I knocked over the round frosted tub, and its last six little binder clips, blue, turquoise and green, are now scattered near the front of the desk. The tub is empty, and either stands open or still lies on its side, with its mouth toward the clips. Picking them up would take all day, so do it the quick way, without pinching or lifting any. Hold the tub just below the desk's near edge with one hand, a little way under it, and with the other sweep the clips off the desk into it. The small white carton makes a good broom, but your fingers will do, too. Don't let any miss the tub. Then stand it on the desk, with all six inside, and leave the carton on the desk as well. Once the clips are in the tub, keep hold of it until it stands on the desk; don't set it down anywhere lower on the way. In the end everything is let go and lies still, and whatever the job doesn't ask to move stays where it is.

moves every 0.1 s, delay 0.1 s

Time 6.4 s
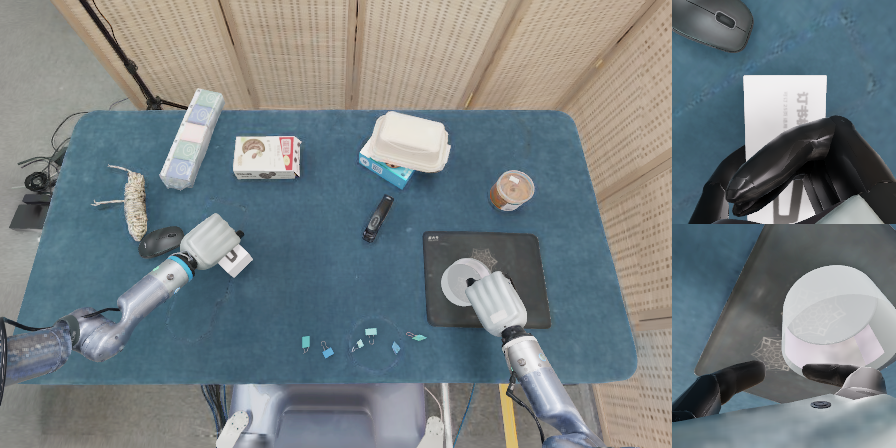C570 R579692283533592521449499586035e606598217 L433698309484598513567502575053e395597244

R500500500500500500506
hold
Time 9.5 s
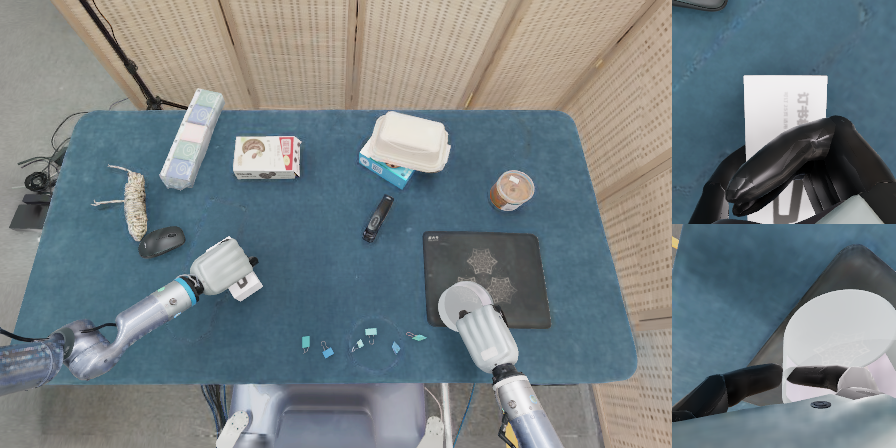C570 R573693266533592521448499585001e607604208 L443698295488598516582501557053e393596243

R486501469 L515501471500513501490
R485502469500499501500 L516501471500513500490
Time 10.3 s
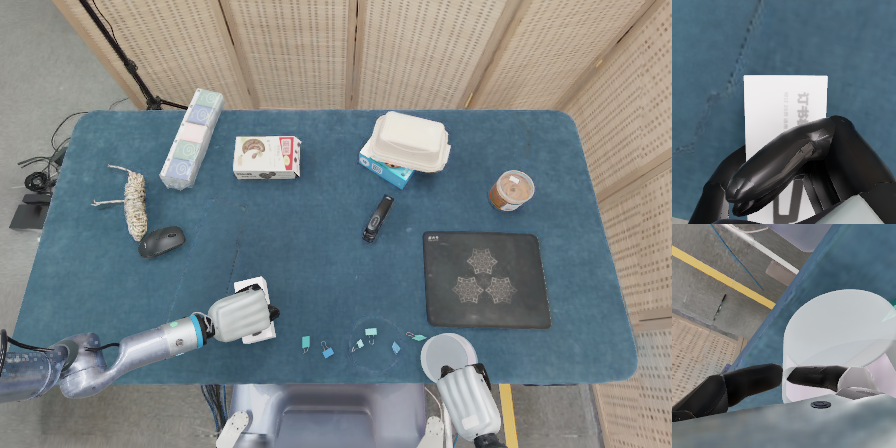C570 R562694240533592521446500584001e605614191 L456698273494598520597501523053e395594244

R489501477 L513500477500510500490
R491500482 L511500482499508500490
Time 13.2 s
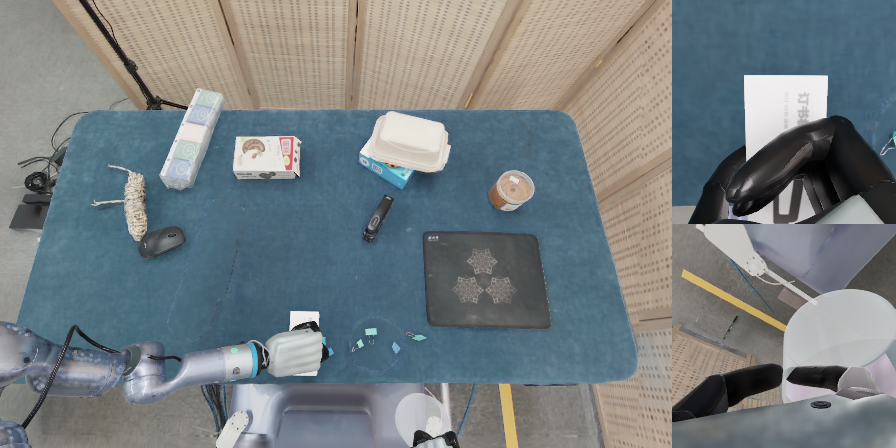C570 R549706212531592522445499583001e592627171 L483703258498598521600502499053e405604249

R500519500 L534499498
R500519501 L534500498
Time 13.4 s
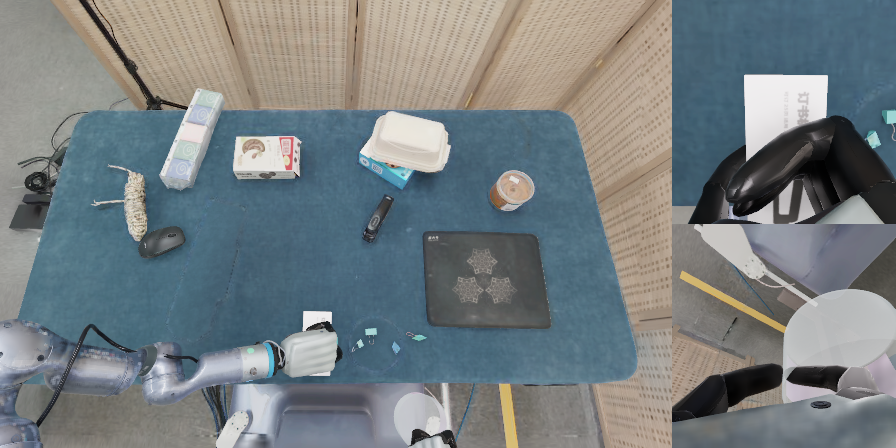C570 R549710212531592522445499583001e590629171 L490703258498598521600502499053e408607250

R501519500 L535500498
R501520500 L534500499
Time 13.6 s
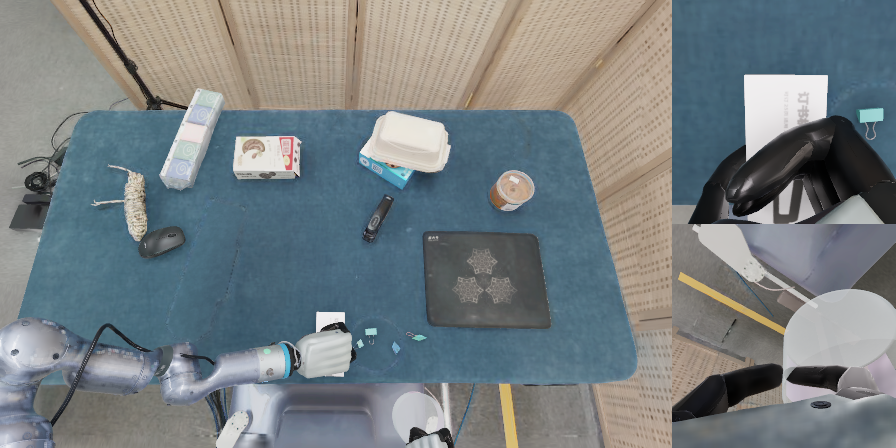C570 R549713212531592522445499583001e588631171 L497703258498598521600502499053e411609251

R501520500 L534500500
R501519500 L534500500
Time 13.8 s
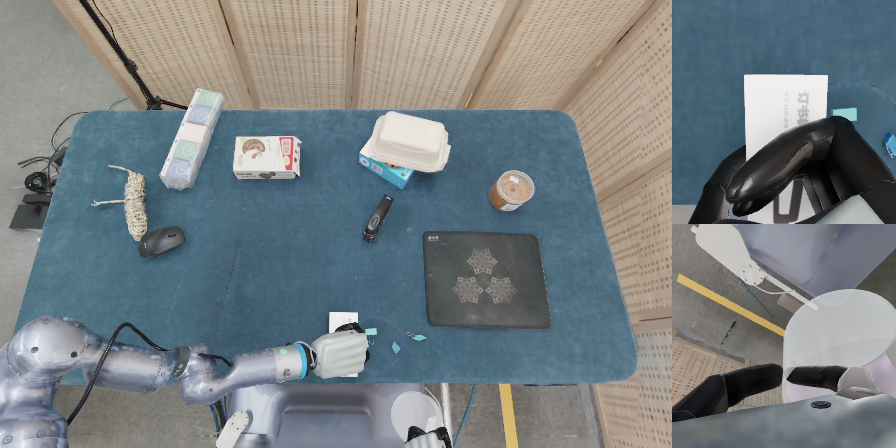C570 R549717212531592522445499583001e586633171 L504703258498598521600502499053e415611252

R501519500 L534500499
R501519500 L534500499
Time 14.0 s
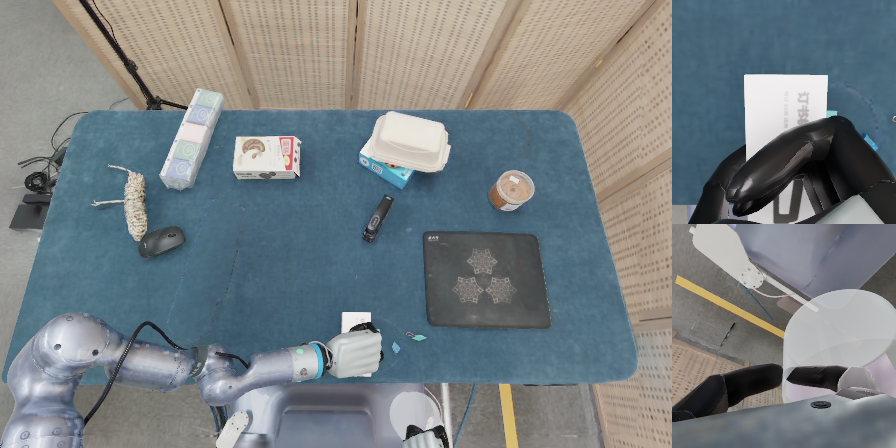C570 R549721212531592522445499583001e583635171 L511703258498598521600502499053e421613253

R501519500 L535499499
R501517503 L535499500
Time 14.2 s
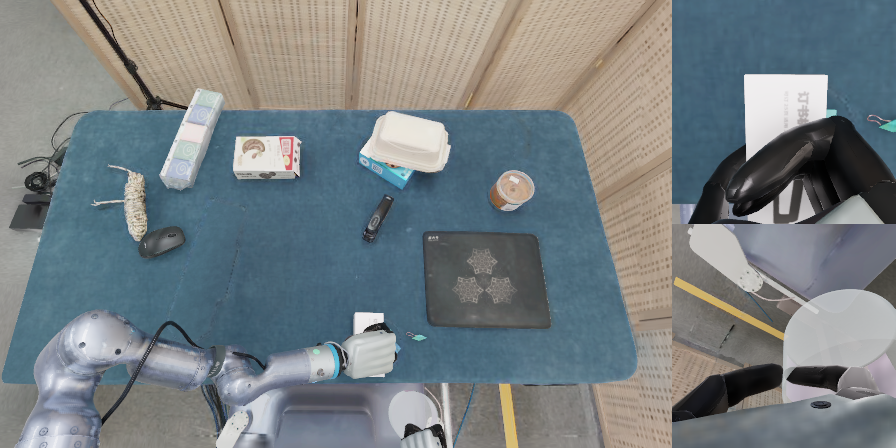C570 R549725212531593522445499583001e581638171 L518703258498598521600502499053e427613254

R501515506 L535499500
R501509509 L516498513
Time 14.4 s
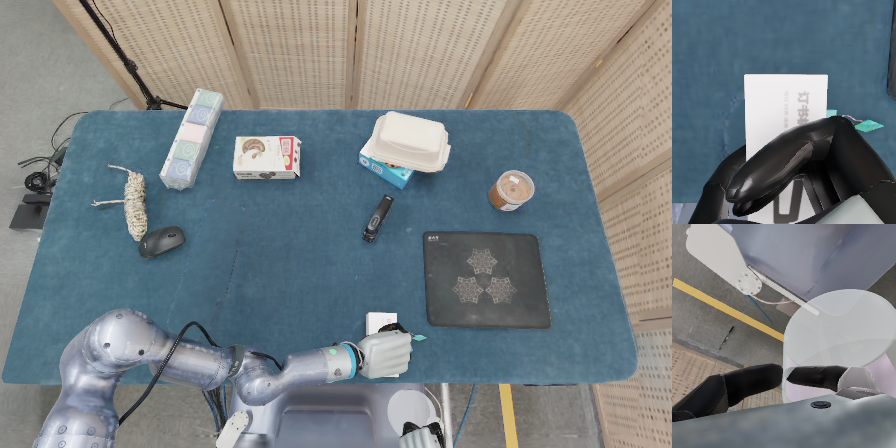C570 R548728213531592522445499583001e578639171 L525703258498598521600502500053e433614255

R502504511 L499497525
R502502512 L493499537
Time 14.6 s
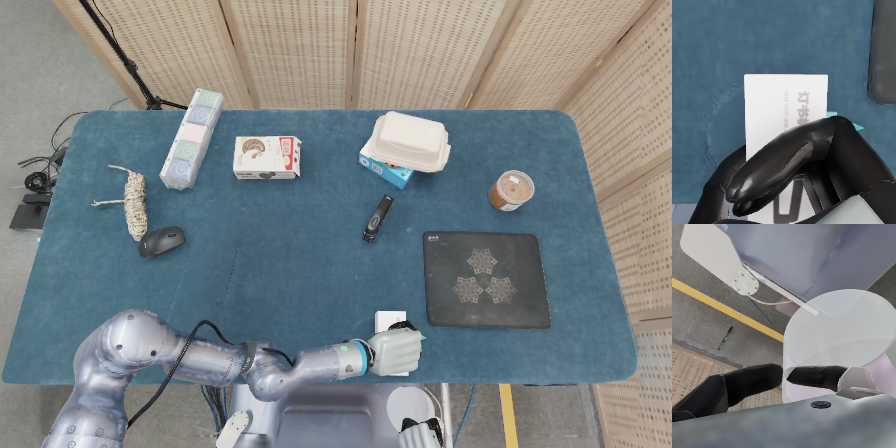C570 R548730215531592522445499583001e578640172 L527703260498598519600502500053e435614255

R502501512 L498499537
R502500512e505497500 L500500537
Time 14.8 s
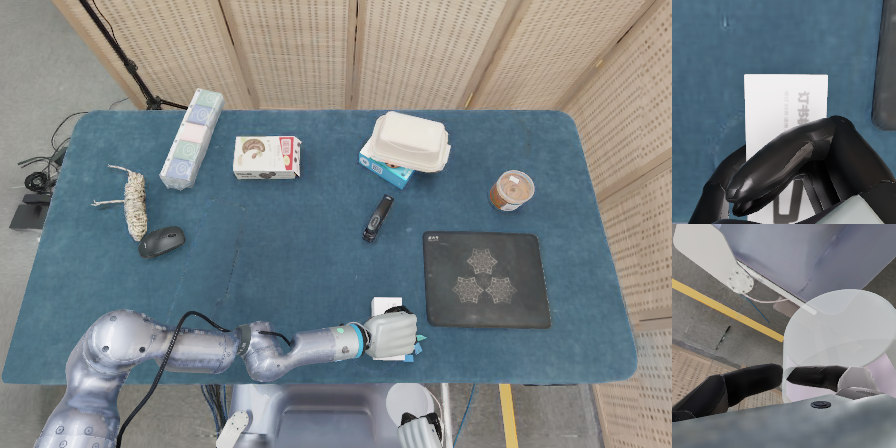C570 R548730217531592522445499583001e578640173 L526703267498598518600501501053e432615254

R502500511e505497499 L500500537504502500490
R502501510 L503498537505503500490
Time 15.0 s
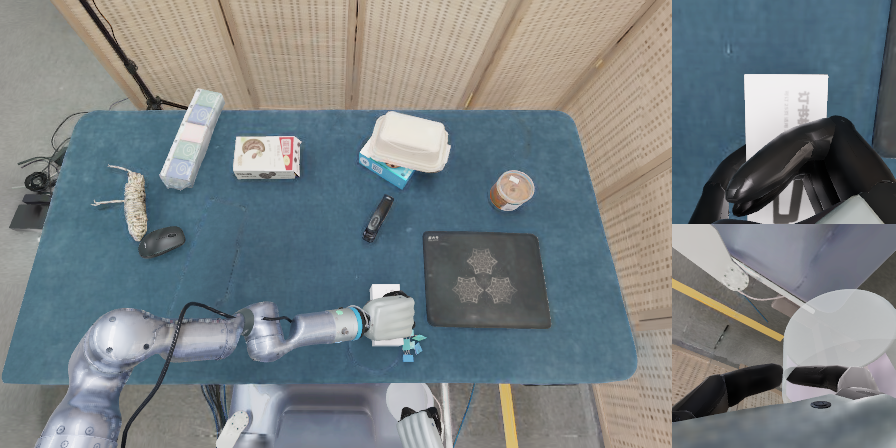C570 R548730220531592522445499583001e579640174 L526703275498599517600502502053e435613255

R502501511 L504497537504503500490
R503500507 L516499524503502500490
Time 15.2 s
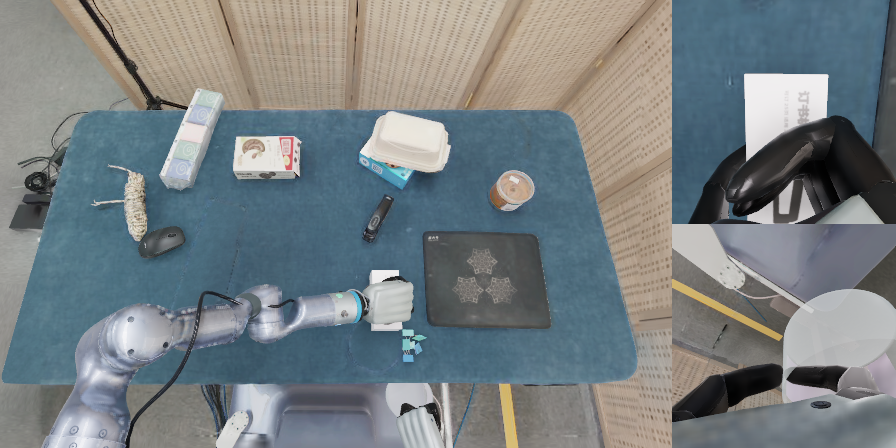C570 R548730222531592522445499583001e580640174 L526703282498598518600502502053e440610256

R503500502 L527500514503502500490
R502501500 L535500500
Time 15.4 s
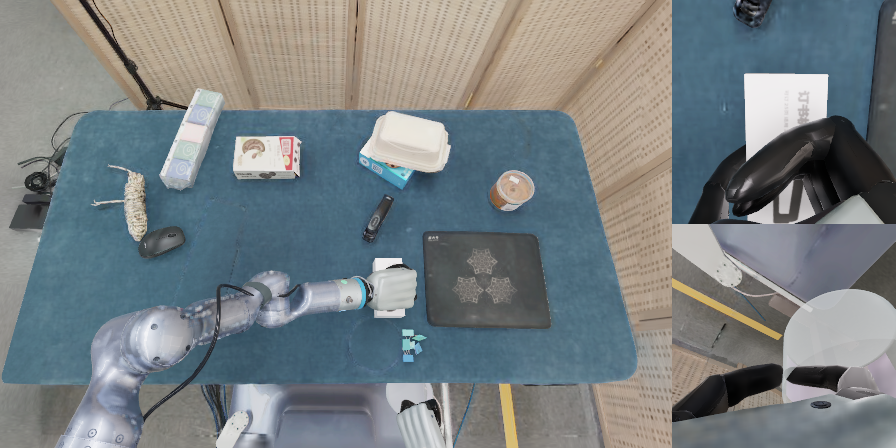C570 R548730223531592522445499583001e581640175 L530703287498598520600502501053e447609255

R502501500 L534500498
R502501500 L521501496
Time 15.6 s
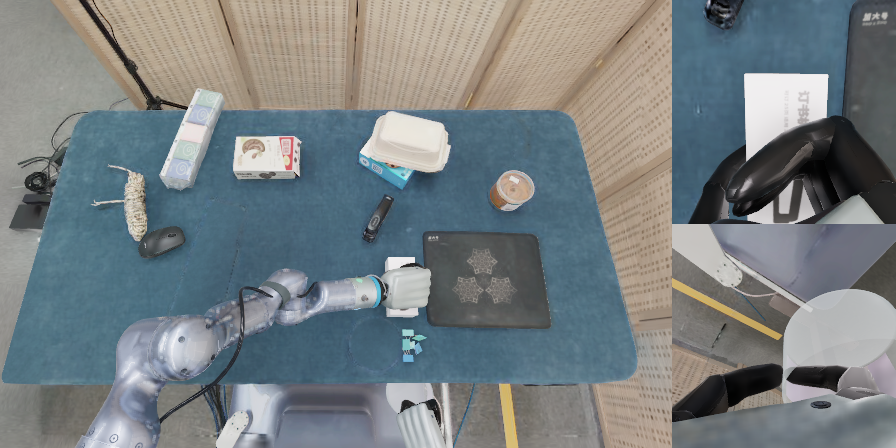C570 R548730223531592522445499583001e581640175 L537703288499598520600501501053e453611253

L508501489
L503501484
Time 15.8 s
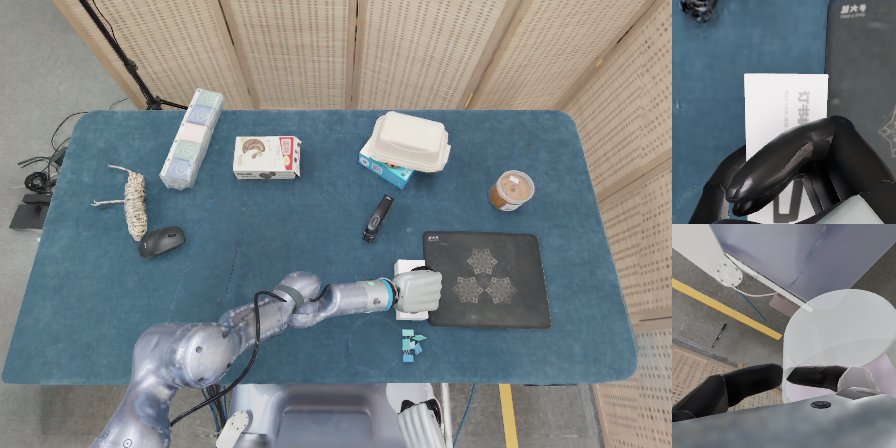C570 R548730223531592522445499583001e581640175 L540703286499598521600502499053e456612252

L504500481
L501499492
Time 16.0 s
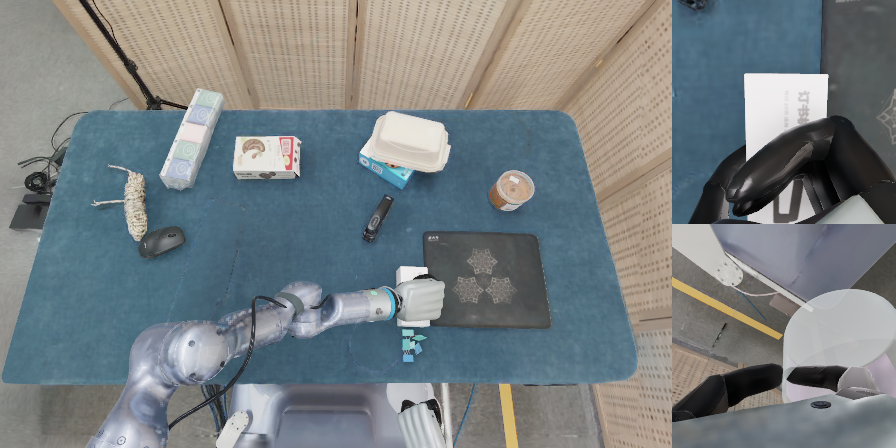C570 R549730223531592522445499583001e581640175 L541703282499598522600502498053e455612253

L500499494
Re499498494 L499500493
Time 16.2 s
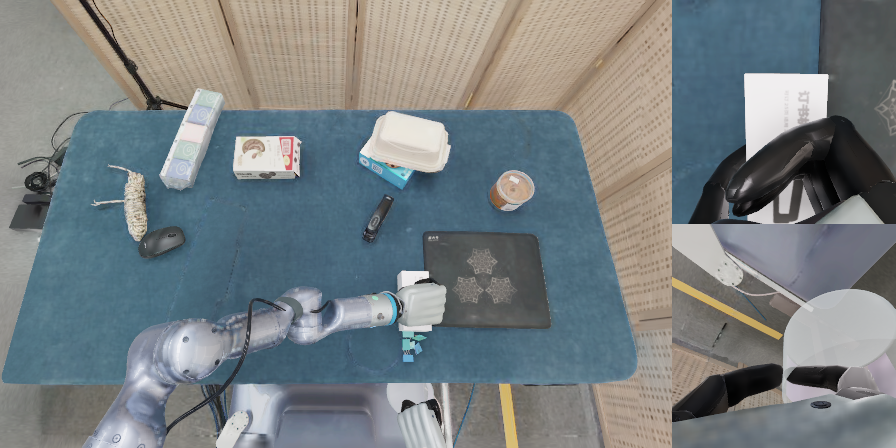C570 R549730223531592522445499583001e581639175 L542703280499598521600502499053e453612253

Re499498494 L500500491
L499500494
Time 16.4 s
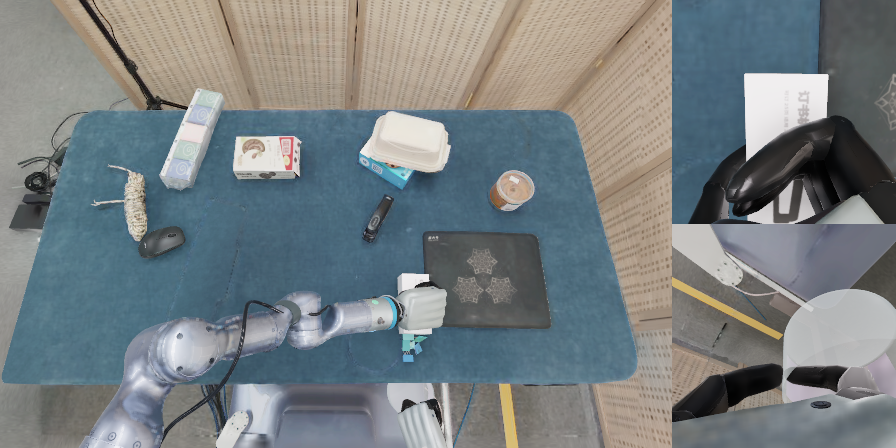C570 R549730223532592522445499583001e581639174 L542703278499598522600502499053e452613253

L499500494
L499500494
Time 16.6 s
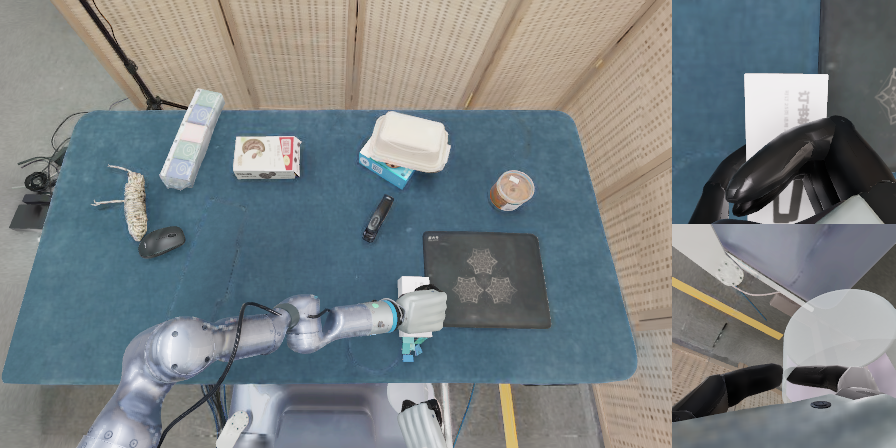C570 R549730223532592522445499583001e581639174 L542703277499598522600502499053e450614253

L500500494
L500501495e499501500
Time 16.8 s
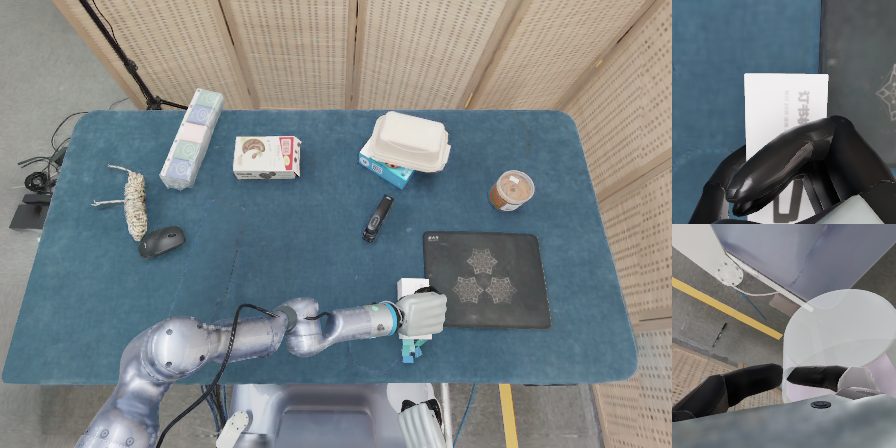C570 R549730223531592522445499583001e581639174 L542703276499598522600502499053e449615253

L500501497
hold
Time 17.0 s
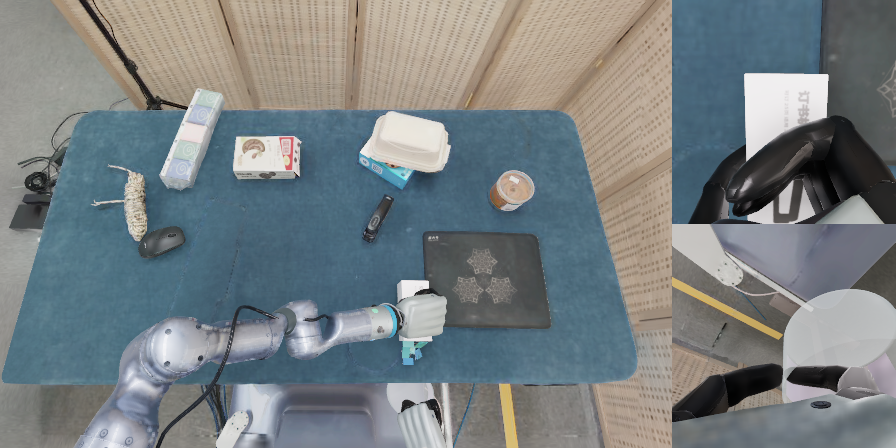C570 R549730223532592522445499583001e581639173 L541703275498598521600502500053e449615253

hold
hold
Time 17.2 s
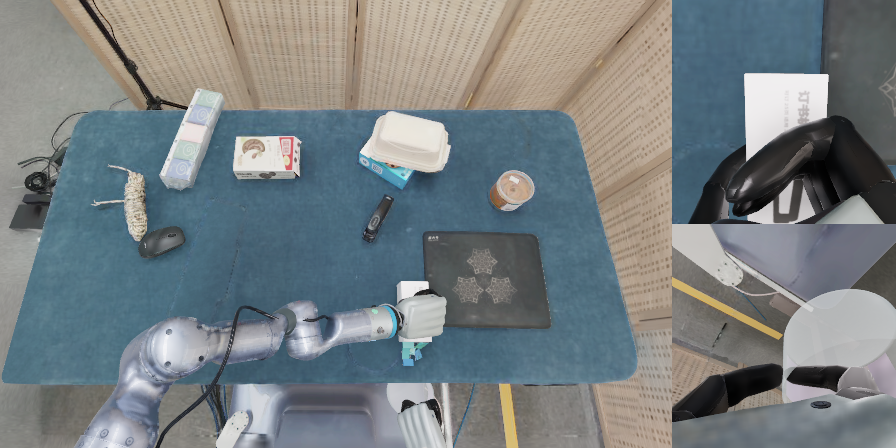C570 R549730223531592522445499583001e581639173 L541704274498598521600502500053e449615253

L501499491
L500499481
L499502474496498500490
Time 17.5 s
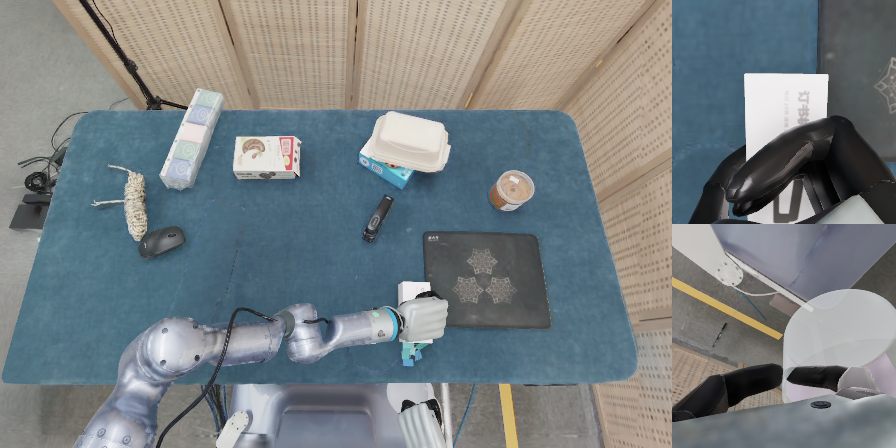C570 R549730223532592522445499583001e581639173 L542703273499597525600502498053e447616253

L499502475495497500490
L499501477497498500490
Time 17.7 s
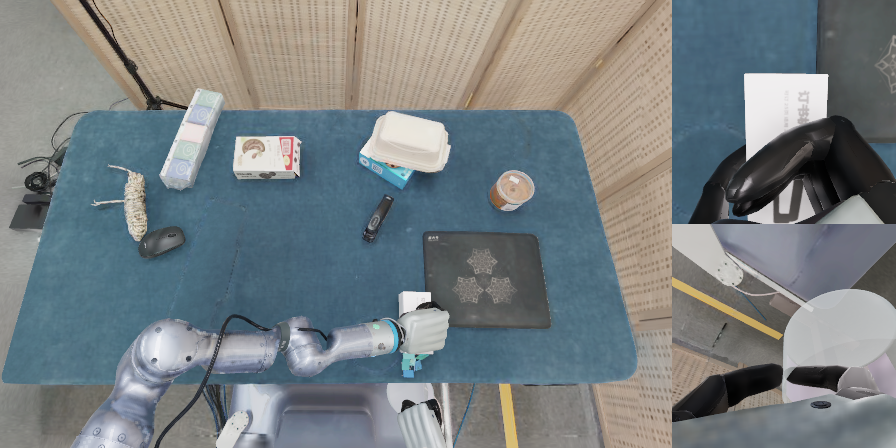C570 R549730223532592522445499583001e581639173 L542703267498597523600502499053e446618252

L499500478
L499500478
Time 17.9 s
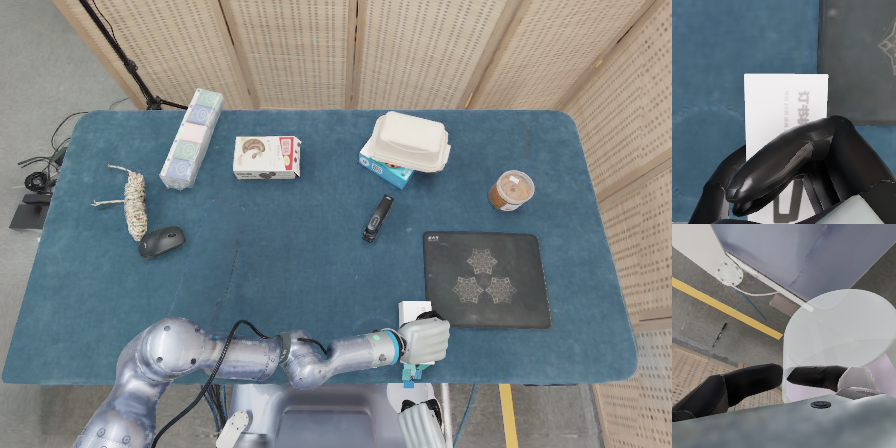C570 R549730223532592522445499583001e581639173 L542703262498598521600502499053e448615253

L499500478
L500501479
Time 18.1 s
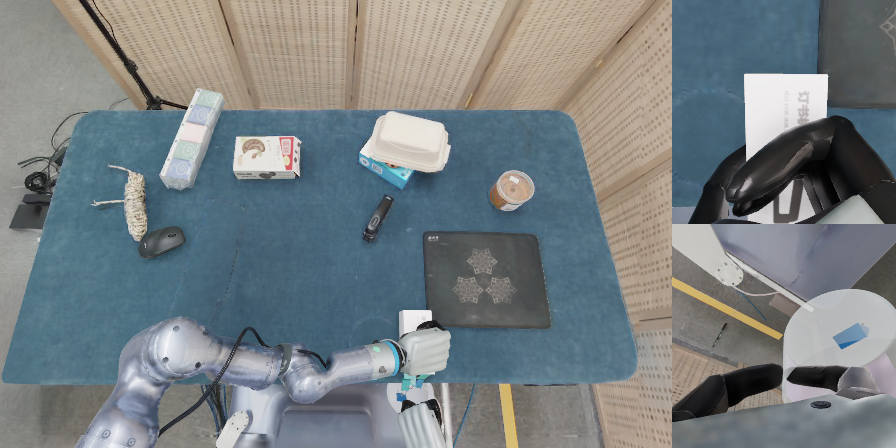C570 R549730223532592522445499583001e581639173 L541703258498598521600502499053e450614253

L500501478
L497487496
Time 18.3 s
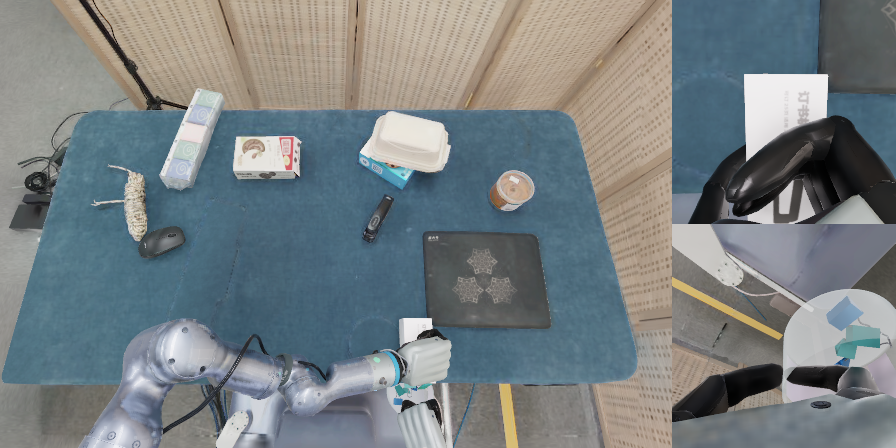C570 R549730223531592522445499583001e581639173 L541703254498598521600502500053e451613253

L494474516
L490463535
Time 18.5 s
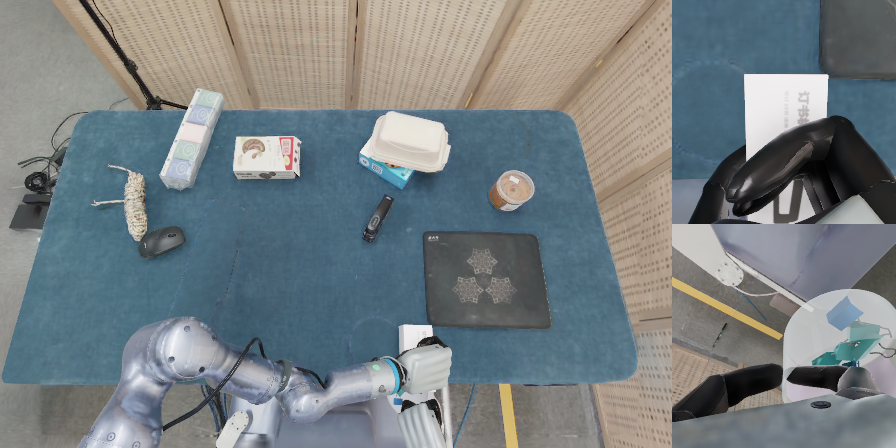C570 R549730223531592522445499583001e581639173 L540700253498598520600502499053e451610254

L486462535
L486465535
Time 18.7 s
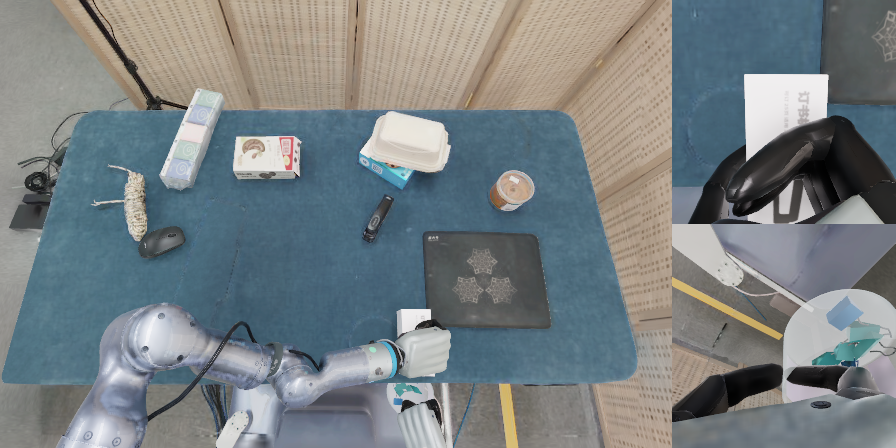C570 R549730223531592522445499583001e581639173 L538692260498598520600502500053e447603257

L487468532
L492482516
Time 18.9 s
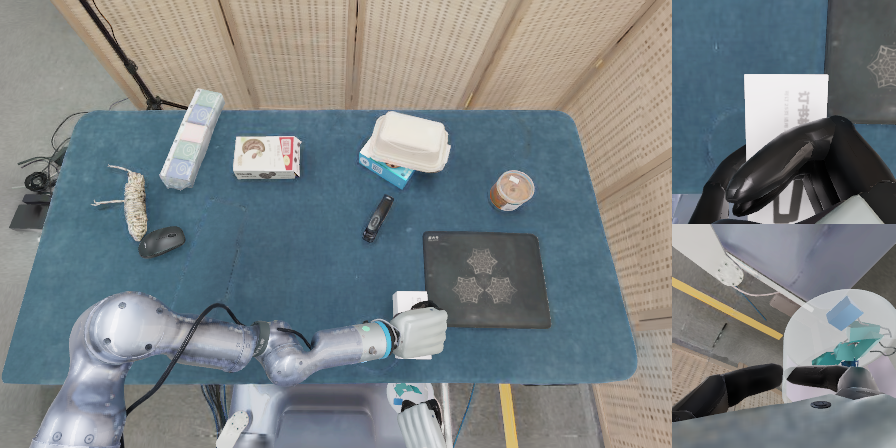C570 R549730223531592522445499583001e581639173 L535685267498598521600502500053e442598258

L497495505
L499502497
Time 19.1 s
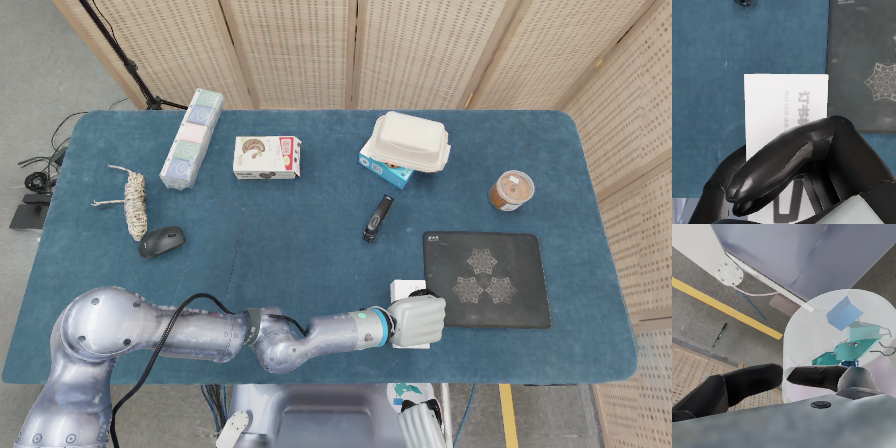C570 R549730223531592522445499583001e581639173 L534682271498598521600502500053e439596259

hold
hold
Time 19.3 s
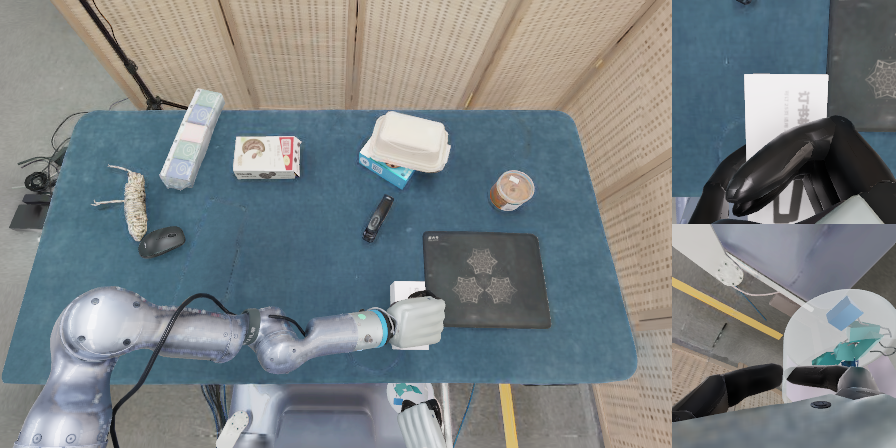C570 R549730223532592522445499583001e580639173 L534682270498598521600502500053e438596259

R500500487 L491503499
R499501474 L481506498
R498493472 L477508499
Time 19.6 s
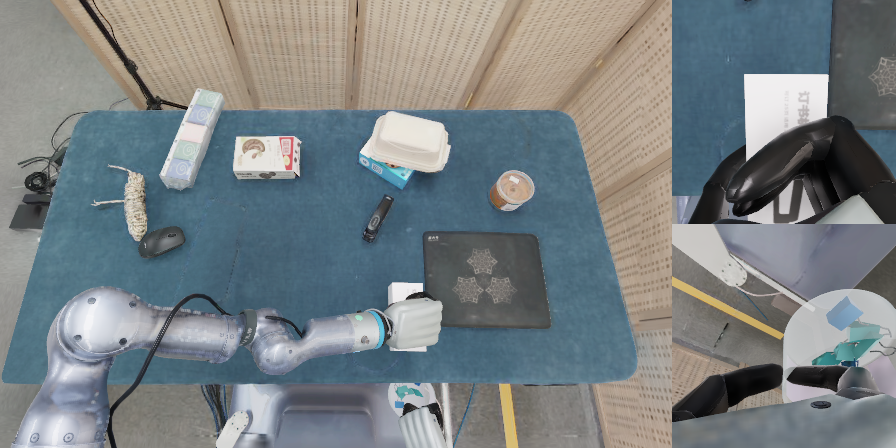C570 R549730219532592522445499584001e580639171 L532683269498598521600502500053e436596259

R498483478 L477507500
R500474489 L478507499
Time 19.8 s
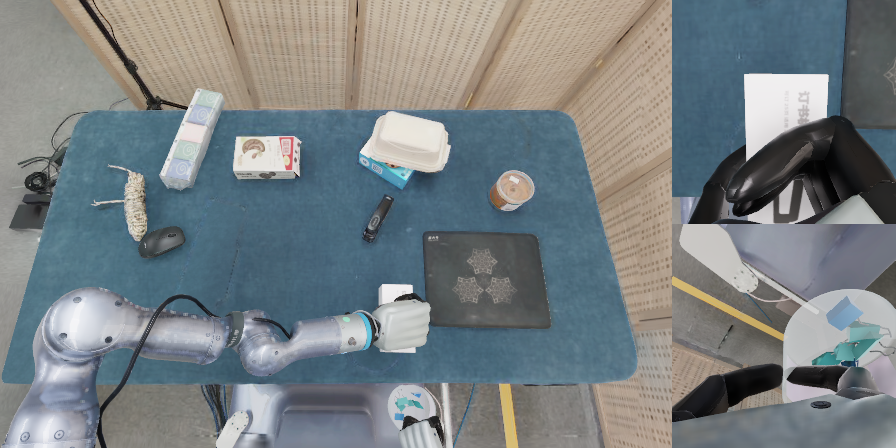C570 R549728214532592522445499583001e579637169 L527684269498598520600502500053e432598259

R500469497 L477507499
R500466500 L477507498
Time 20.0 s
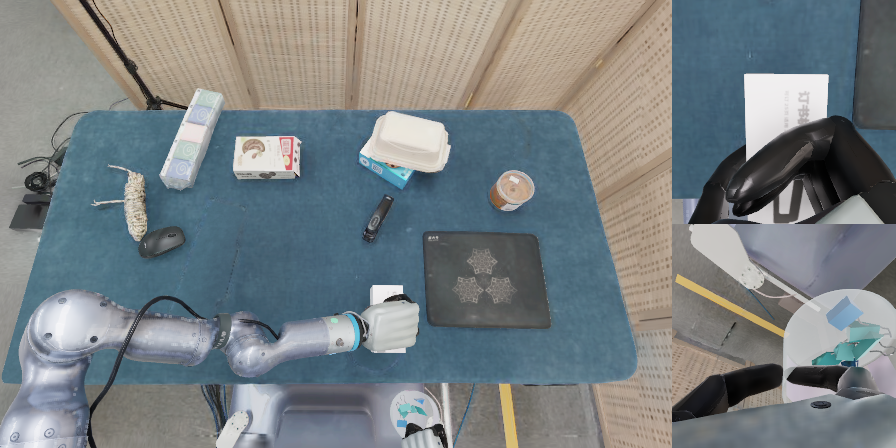C570 R549722212532592522445499584001e583634167 L523686269498598521600502500053e427600258

R499467499 L477507499
R499467499 L478507498
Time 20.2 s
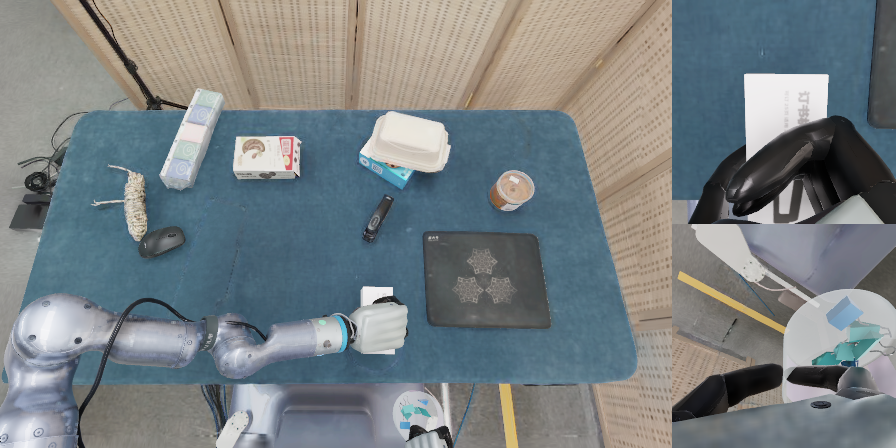C570 R550715213532592522445499584001e587629166 L518687268498598521600502500053e422601257

R499467498 L478507498
R499468504 L478507498
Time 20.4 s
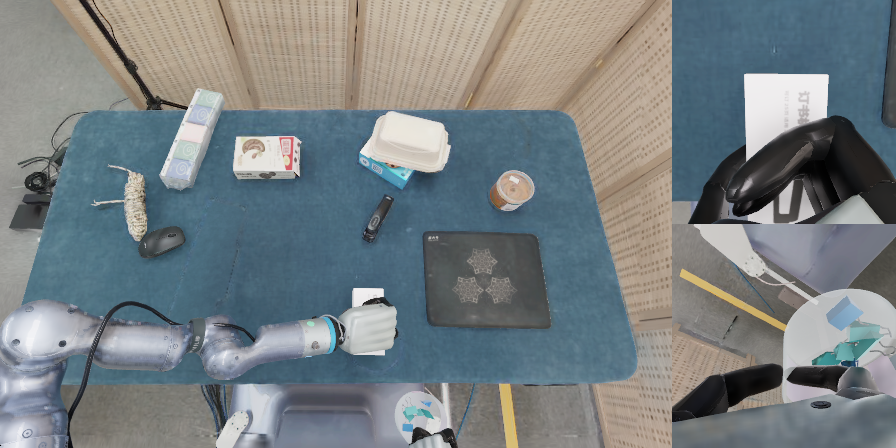C570 R550708213532592522445499583001e591625166 L513689268498598521600502500053e417604255

R499468511 L479506499
R499480509 L487504500
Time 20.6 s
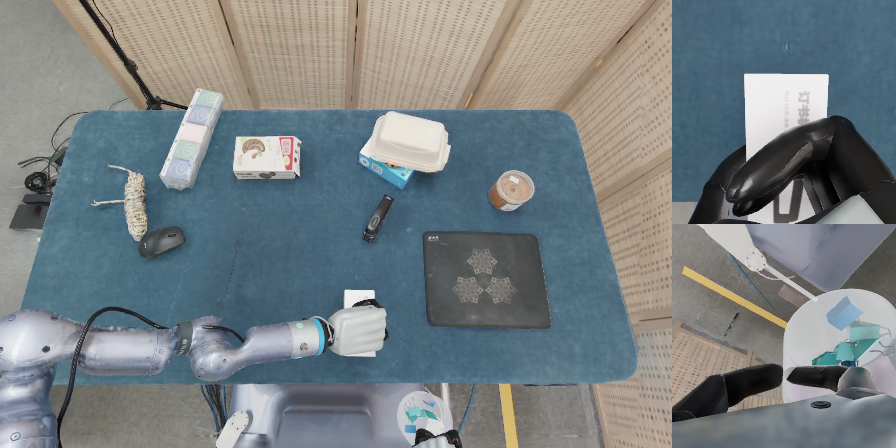C570 R550701214532592522445499584001e594621166 L509690267498598520600502500053e412606252

R498491515 L486504500
R497495526 L481505499
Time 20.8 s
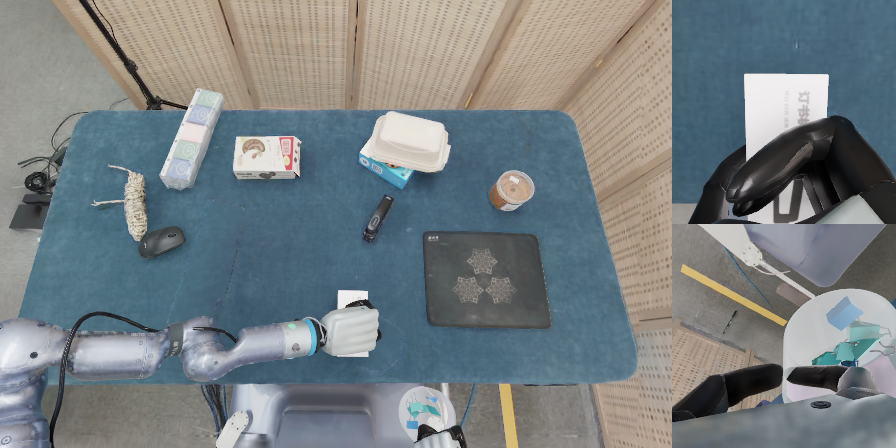C570 R550697217532592522445499584001e596619167 L506691267498598520600502500053e408608250

R498497534 L477508499
R498501533 L478507500503502500490
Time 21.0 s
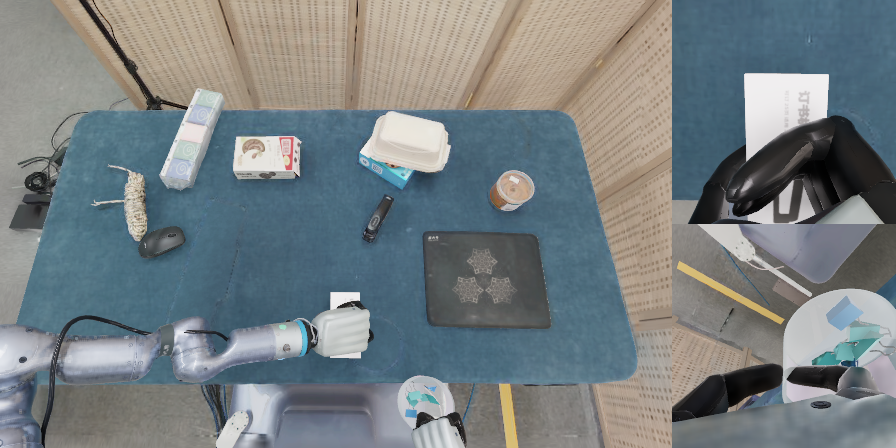C570 R550696223532592522445499584001e597619170 L502692266498598519600502501053e405607249

R497502533e504503513 L479507500
R496502534e503504513 L479508500
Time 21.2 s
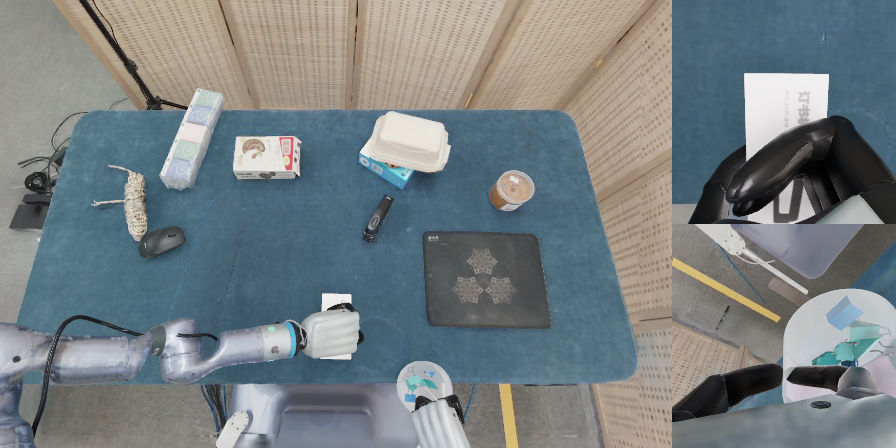C570 R550696230532592522445499584001e599619173 L497694266498598520600502500053e404605249

R496502532 L484512500
R497501528 L488515500
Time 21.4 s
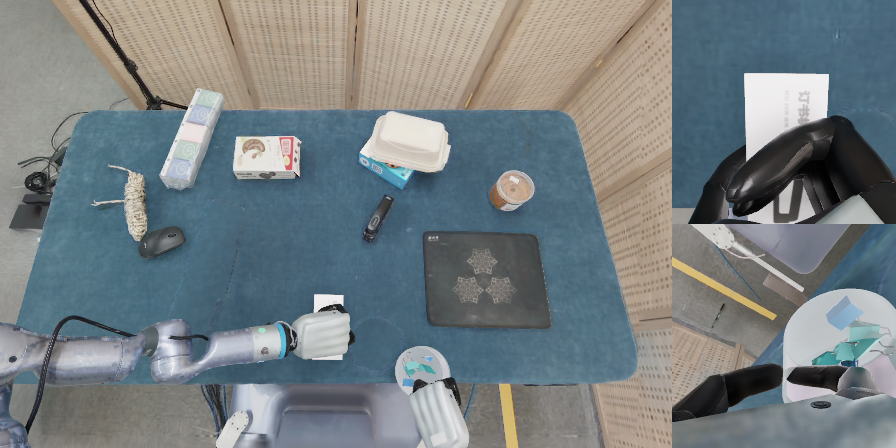C570 R549696237532592522445499584001e599620176 L493696266498598520600502500053e404604249

R497501520 L493512499
R497505515 L497509500
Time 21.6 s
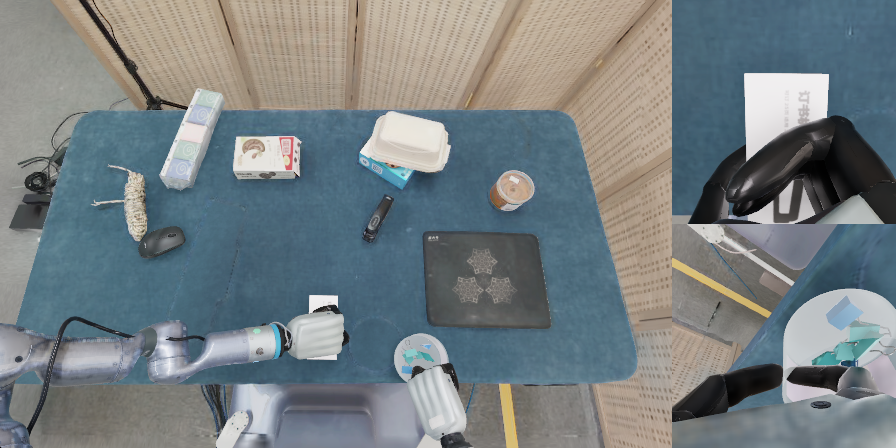C570 R549697242532592522445499584001e599621179 L491699265498598521600502500053e404605248

R497509512 L499507501
R497509510 L500506500
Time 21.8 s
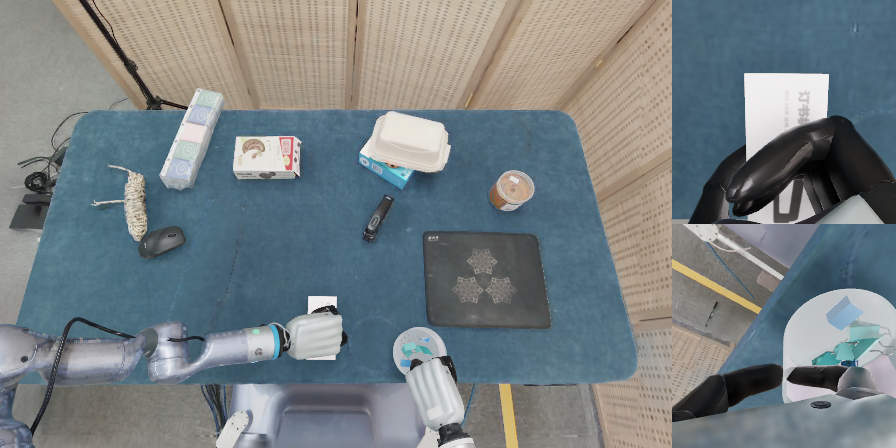C570 R549698245532592522445499584001e599622181 L491700265498598521600502500053e404606248

R497507507 L500505500
R498506506 L500504500
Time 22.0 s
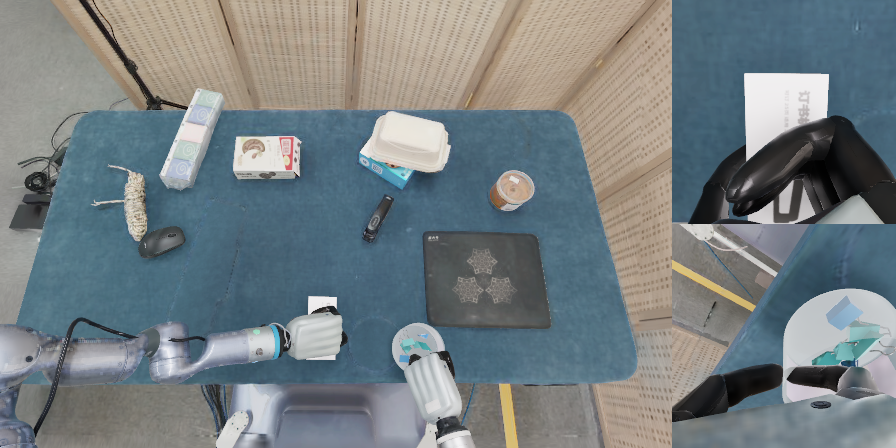C570 R548699247532592522445499584001e599624182 L491701265498598521600502500053e405607248

R499504504 L499503500
R498505502 L500503500
